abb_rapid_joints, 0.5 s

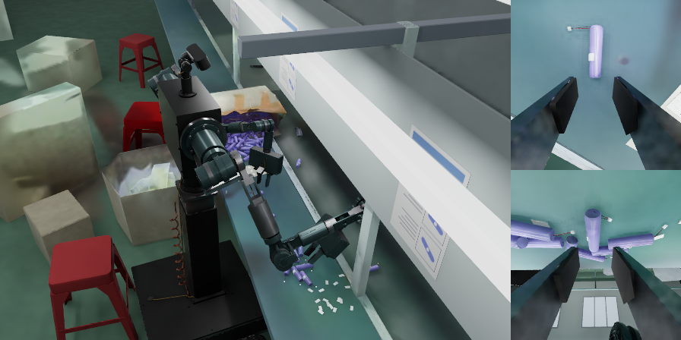R joints -74 61 96 -90 28 147 3, 297 -483 59, -62 8 -78, -13 -99 1, 34. L joints -114 -105 156 -94 -27 113 68, 316 13 62, -14 -9 -99, -57 82 0, 37. Camera -340 -1516 1269, 31 77 -56, 93 -37 0
T_ROB_R: MoveAbsJ [-74.2,61.3,96.4,-90.2,28.3,147.3,2.7], vmax, fine, tool0;
T_ROB_R: g_MoveTo 34.3;
T_ROB_L: MoveAbsJ [-113.6,-104.8,156.1,-94.3,-27.5,113.0,67.6], vmax, fine, tool0;
T_ROB_L: g_MoveTo 36.8;

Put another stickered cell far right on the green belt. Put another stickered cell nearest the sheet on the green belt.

T_ROB_R: MoveAbsJ [-75.3,61.6,97.6,-90.5,28.6,147.5,3.5], vmax, fine, tool0;
T_ROB_R: g_MoveTo 33.9;
T_ROB_L: MoveAbsJ [-111.2,-106.2,158.4,-94.0,-27.8,112.3,67.2], vmax, fine, tool0;
T_ROB_L: g_MoveTo 37.7;
